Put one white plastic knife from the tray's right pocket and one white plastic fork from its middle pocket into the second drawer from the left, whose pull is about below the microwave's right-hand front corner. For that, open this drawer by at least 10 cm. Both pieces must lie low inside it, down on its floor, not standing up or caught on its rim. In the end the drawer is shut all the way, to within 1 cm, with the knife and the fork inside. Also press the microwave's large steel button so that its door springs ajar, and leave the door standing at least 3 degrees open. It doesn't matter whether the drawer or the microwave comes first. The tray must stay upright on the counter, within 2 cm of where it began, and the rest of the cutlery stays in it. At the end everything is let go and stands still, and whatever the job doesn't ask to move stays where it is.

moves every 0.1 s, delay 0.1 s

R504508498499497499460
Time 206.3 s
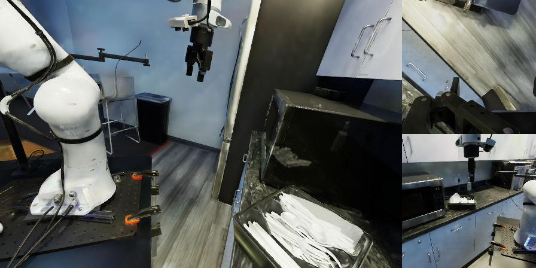C523 R494513406491599508451489586088e394449346

R507516496498494498460
R513529494497489497460
R518539491496485496460
R520543491496483496464
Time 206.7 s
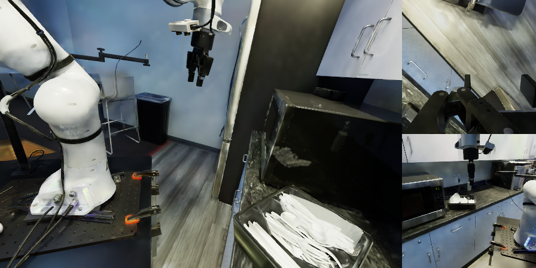C523 R497518405492600505445492583053e396448347

R521545490496482495474
R521545490496481495485
R521545489496480495495
R520545489496480495500
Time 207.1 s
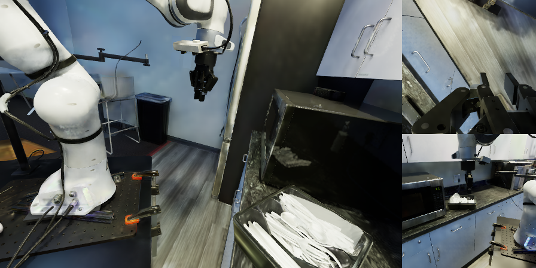C523 R503532402496600499432498573027e400447348

R521545489496480495500
R521545489496480495500
R521545490496480495500
R521545490496480496500
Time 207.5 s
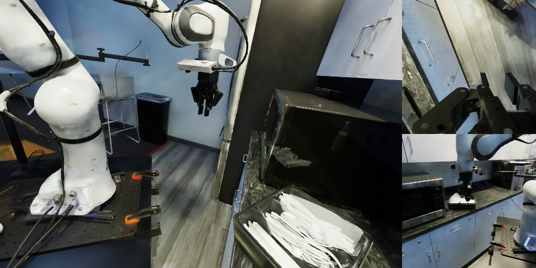C523 R509545399501600494420504560027e405446350

R521544490496480496500
R521544490496482495500
R522545490495483494500
R521545490495483494500
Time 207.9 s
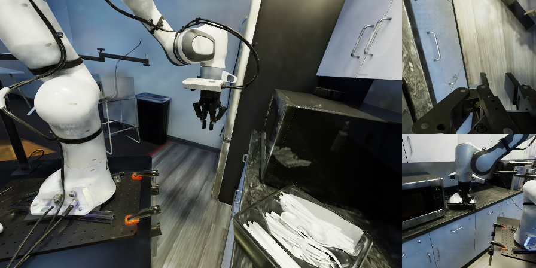C523 R515558396507599490411511545027e412445353

R515532492497488496500
R516532491496492495500
R520533489495494492500
R523538487494496490500
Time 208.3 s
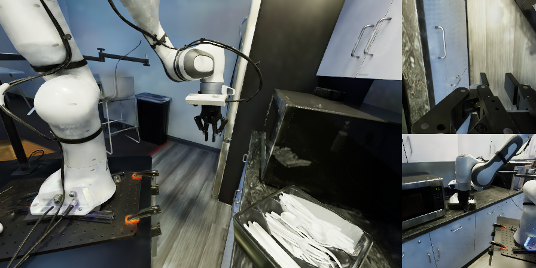C523 R519569394513598486408517535027e420445357

R517533490496498492500
R516536492496500492500
R518537493496501490500
R521541492495502488500
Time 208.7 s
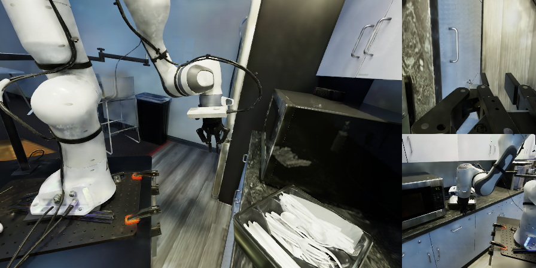C523 R525579391523595481409528531027e428445360

R516534494496502491500
R516537495497502491500
R521537495496502490500
R526540495496502488500
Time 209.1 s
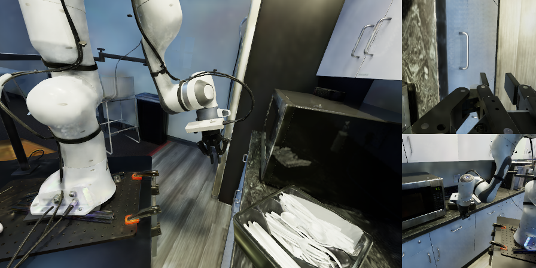C523 R528590388532591475413539529027e439448363

R524534497497502491500
R525537497497502491500
R527538495497502490500
R529542493496502488500
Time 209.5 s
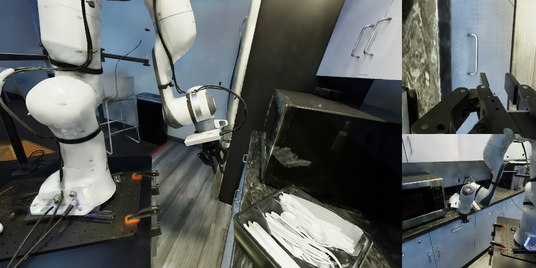C523 R532600386540587471417548528027e451452367

R525535494496502490500
R526536494495502490500
R528537494494502489500
R530540493494502488500
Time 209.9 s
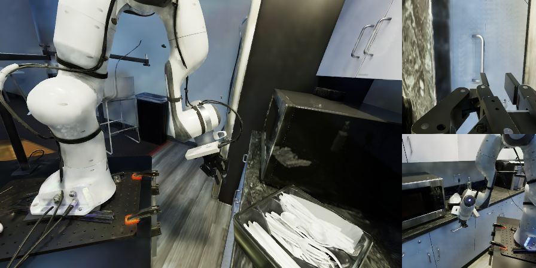C523 R537611383547582467422556527027e462459371

R525532494495501491500
R526535493497501493500
R527535491498501495500
R528536489498501495500
